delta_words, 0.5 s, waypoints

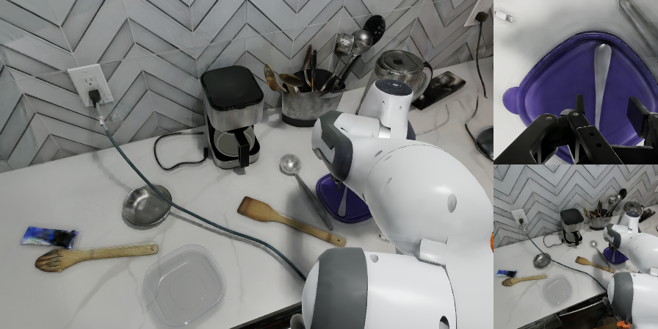R 282 739 504, 0 100 -1, -94 0 34, 47. Camera 801, 1 78 62, 100 -1 0

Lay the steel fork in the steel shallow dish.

R left 1 down 21 tipaway 0 close 6
